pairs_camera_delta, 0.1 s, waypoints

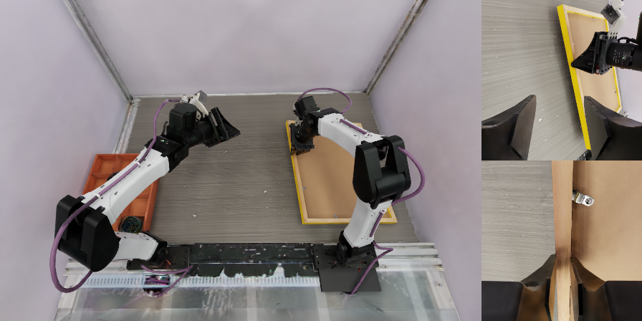R 208 -35 924, -11 20 97, 99 2 11, 14. L -34 -88 771, 62 -36 70, 68 -20 -70, 52. Camera 859, -2 -50 -87

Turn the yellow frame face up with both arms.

R: position x=-23 y=-47 z=-37 rotation rx=+0.9 ry=-5.9 rz=+5.8 grip=-14 | L: position x=+34 y=-21 z=-6 rotation rx=+1.1 ry=-0.1 rz=-2.4 grip=+1
